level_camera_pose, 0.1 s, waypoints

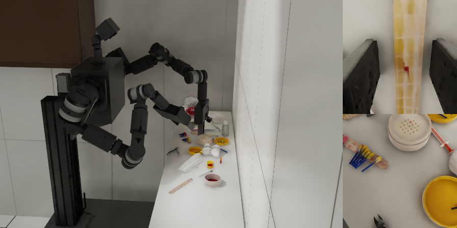R 61 680 1713, 51 71 49, 69 0 -72, 86. L 153 788 1883, 0 100 0, -27 0 -96, 30. Camera 800, 0 34 94, 100 0 0
R515670678551571549569500428086 L538697721500600500473500404030

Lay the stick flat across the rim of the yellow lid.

R515670678552570549569500428086 L538697721499600500473500404009
